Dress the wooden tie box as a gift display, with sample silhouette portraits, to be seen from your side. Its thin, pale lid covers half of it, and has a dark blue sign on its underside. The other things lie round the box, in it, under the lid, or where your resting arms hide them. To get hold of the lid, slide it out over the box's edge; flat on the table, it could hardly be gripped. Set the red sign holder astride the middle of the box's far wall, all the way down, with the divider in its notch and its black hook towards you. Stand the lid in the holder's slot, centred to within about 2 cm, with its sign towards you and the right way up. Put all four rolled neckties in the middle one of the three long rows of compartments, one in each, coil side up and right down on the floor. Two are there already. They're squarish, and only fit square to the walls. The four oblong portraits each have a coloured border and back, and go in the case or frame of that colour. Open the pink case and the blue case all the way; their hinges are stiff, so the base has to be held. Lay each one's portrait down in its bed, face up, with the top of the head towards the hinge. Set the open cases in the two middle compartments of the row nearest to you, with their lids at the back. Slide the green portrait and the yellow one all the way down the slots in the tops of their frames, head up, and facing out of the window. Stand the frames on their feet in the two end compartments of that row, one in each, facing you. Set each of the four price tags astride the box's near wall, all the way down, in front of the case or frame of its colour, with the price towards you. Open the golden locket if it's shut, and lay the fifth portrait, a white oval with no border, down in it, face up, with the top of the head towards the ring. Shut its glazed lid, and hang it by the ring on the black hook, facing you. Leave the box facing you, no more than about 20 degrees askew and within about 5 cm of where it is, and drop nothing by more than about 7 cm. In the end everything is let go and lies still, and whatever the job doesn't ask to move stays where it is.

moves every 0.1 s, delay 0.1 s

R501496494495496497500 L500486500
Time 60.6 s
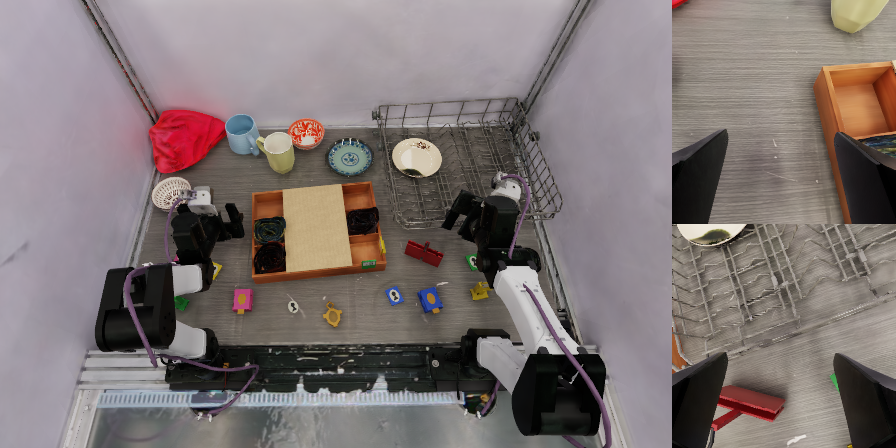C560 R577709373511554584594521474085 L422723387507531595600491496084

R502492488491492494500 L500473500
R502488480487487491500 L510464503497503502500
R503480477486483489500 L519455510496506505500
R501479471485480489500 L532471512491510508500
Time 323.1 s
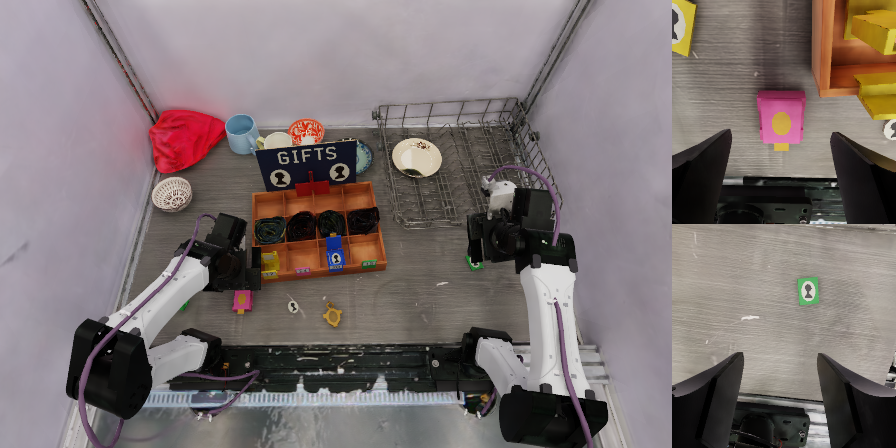C560 R578698347495582557599496515058 L436731337498596529600501503078

R495503502500497502500
R498500503
R500499502
R501498503
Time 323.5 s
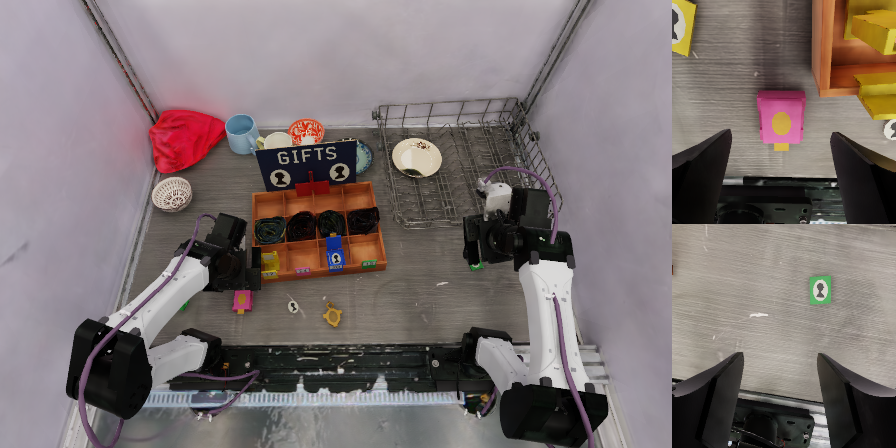C560 R577700347490583555598500518058 L436731337498596529600501503078

R502498502
R501498502
R501498501
hold
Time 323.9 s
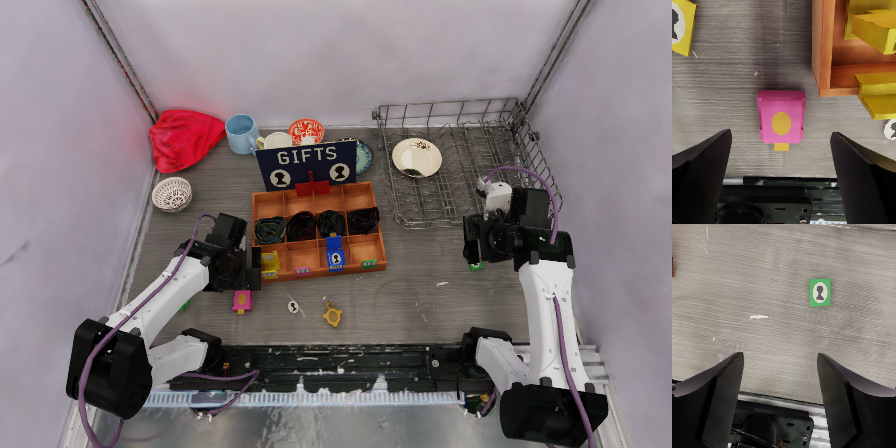C560 R577699347490582556598499518058 L436731337498596529600501503078

hold
hold
L500508501500500500485
L500515502500500500485
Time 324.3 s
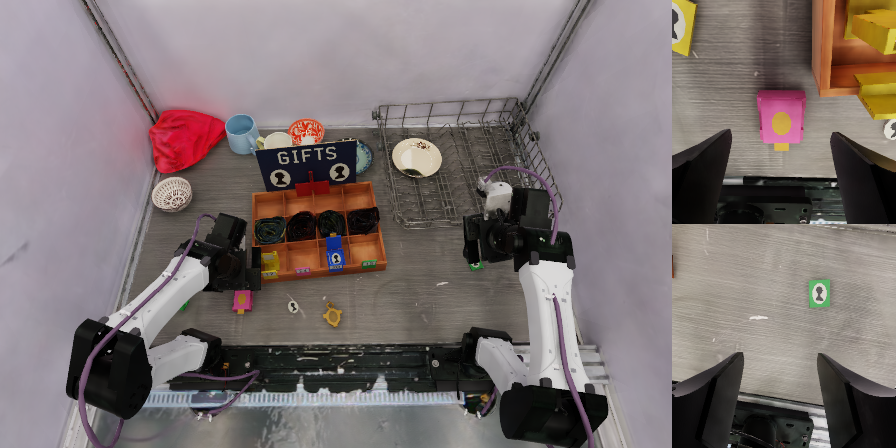C560 R577699347490582556598499518058 L436731337498596529600501503077

L500518503500500500489
L501517505
L502513509504500498500
L502511510505500498500
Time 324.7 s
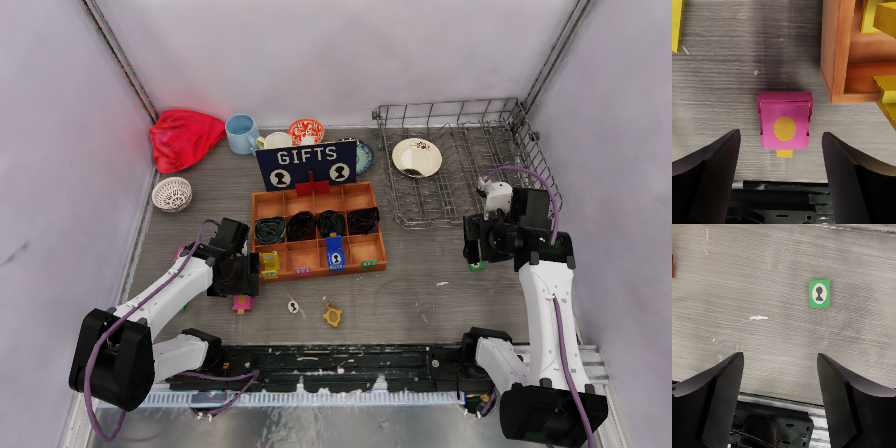C560 R577699347490582556598499518058 L435737335497597525600503503064

L502510509505500498500
L502506509504501498500
L502506509504501499500
L502506509504501499500
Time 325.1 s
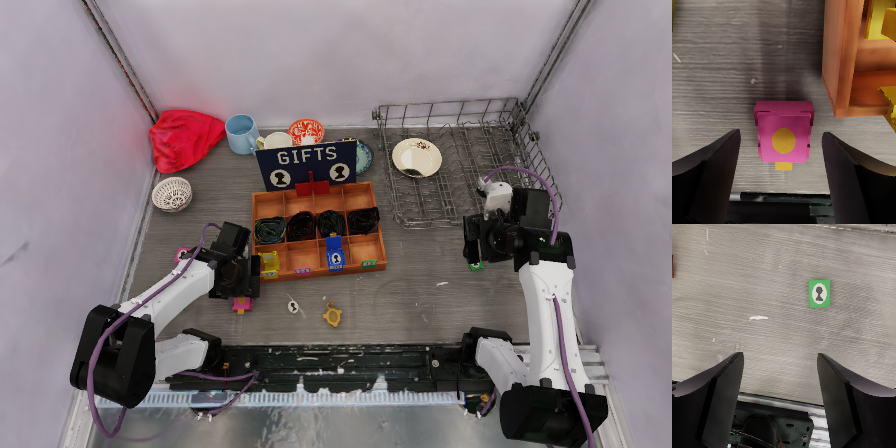C560 R577699347490582556598499518058 L435740336497596526600502503064

L501508508503500499500
L501506506
L502503507503500499500
L502500507503500499500
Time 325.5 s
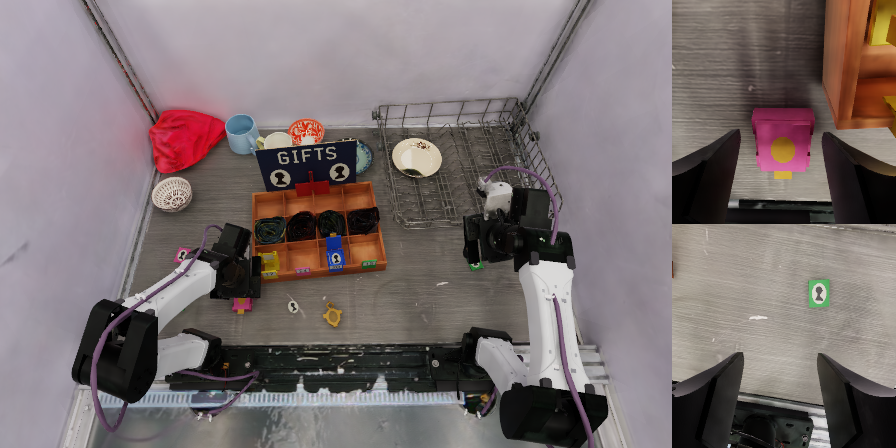C560 R577699347491582556598499518058 L435742336497596526600502503064

L501500507503500499500
L501500506
L501500506
L501500505
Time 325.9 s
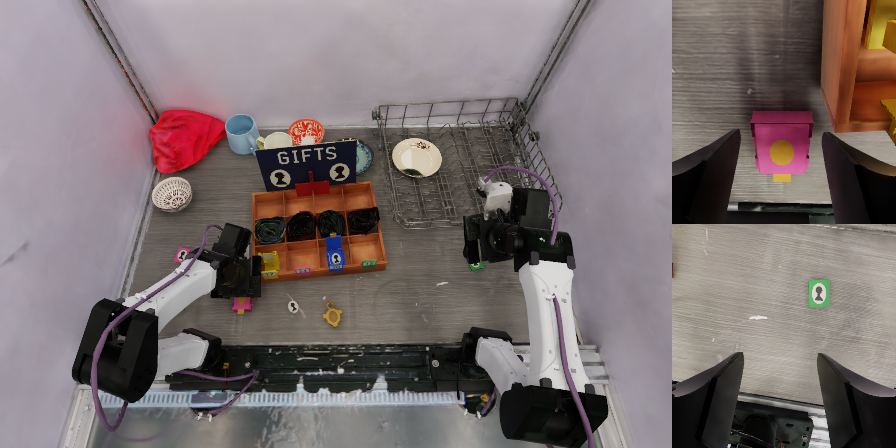C560 R577699347491582556598499518058 L435742337498596527600502503064

L500500503
hold
hold
hold
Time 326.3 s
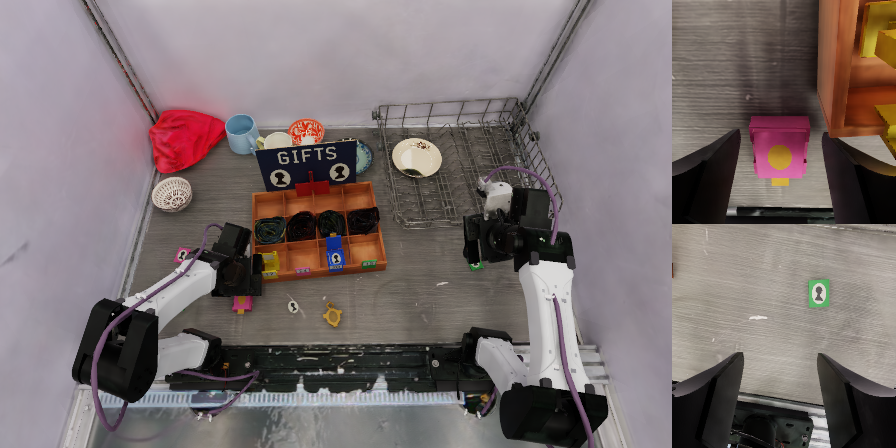C560 R577699347491582556598499518058 L436742338498596529600501503064

hold
hold
hold
L500500499500500500460
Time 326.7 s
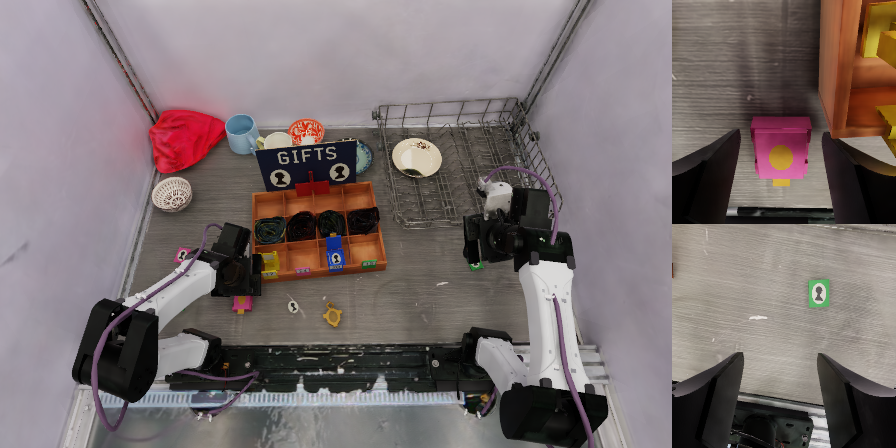C560 R577699347491582556598499518058 L436742338498596529600501503064

L500500499500500500460
L500500499500500500460
L500500499500500500460
L500500499500500500460
